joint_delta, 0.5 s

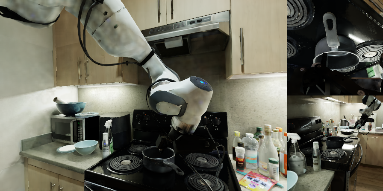R joints 8 20 -33 -121 70 135 -108, 607 -172 181, 47 36 -80, -56 82 3, 87. Camera 18 -295 425, 92 38 0, 38 -92 -2

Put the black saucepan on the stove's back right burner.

R422673554678572428421500
